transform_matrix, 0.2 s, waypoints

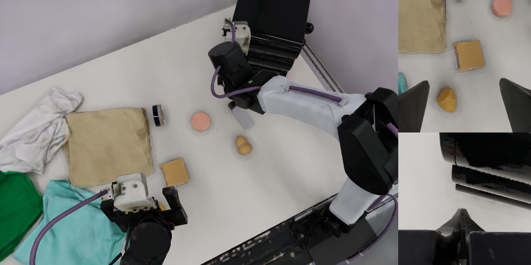R 486 -257 84, 74 -37 -56, -44 -90 1, 0. L 236 67 162, 78 -32 -53, -27 -95 17, 84. Camera 145 7 751, 29 -14 -95, -44 -90 0
right matrix: 0.509 -0.440 0.740 0.486 -0.236 -0.898 -0.371 -0.257 0.828 0.014 -0.561 0.084; gripper: 0.000
left matrix: 0.560 -0.272 0.783 0.236 -0.010 -0.947 -0.321 0.067 0.828 0.172 -0.533 0.162; gripper: 0.084

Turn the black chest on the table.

right matrix: 0.489 -0.447 0.749 0.489 -0.235 -0.894 -0.381 -0.257 0.840 0.010 -0.543 0.090
